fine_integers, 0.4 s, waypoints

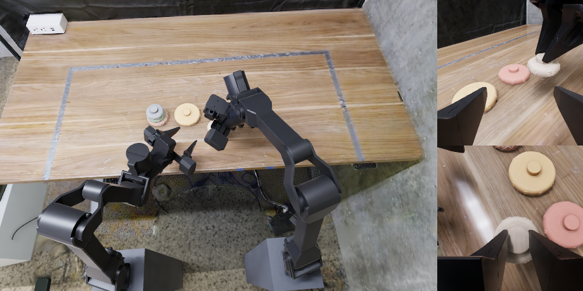R 413 -54 100, 29 47 -84, 87 -49 3, 18. L 379 42 97, 72 -66 -20, -68 -73 -8, 66. Camera -13 -38 848, 43 -2 -90, -7 -100 -1
41330,-5368,9982,-23918,-14199,-7370,1792,37865,4194,9726,19873,-8603,16656,6598

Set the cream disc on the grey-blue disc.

41146,1020,10944,-22432,-15844,-7079,1312,37856,4182,9754,19830,-8619,16583,6650
